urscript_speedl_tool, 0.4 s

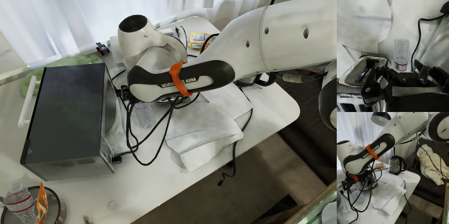R -79 661 465, 0 100 5, -94 2 -34, 84. Camera 768, 1 85 53, 100 -1 0

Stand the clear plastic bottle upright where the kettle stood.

speedl(in_tool([0.000, 0.000, -0.001, 0.00, 0.00, 0.00]), a=5)
rq_move(0)
